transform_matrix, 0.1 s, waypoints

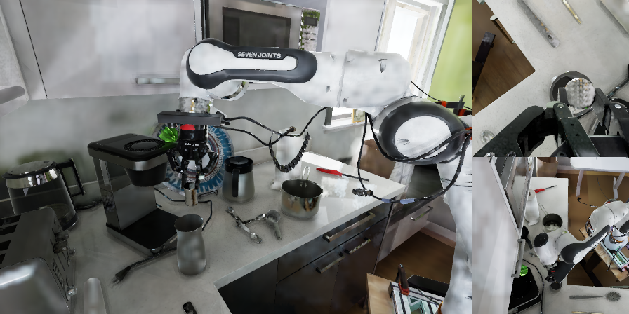R 660 101 282, -11 35 -93, 94 35 2, 32. Camera 324 530 562, 40 -84 -36, -90 -43 1
matrix: -0.334 0.937 -0.105 0.660 0.871 0.349 0.346 0.101 0.361 0.024 -0.932 0.282; gripper: 0.032

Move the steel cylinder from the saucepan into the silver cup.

matrix: -0.283 0.953 -0.108 0.665 0.889 0.303 0.344 0.102 0.361 0.002 -0.933 0.277; gripper: 0.000
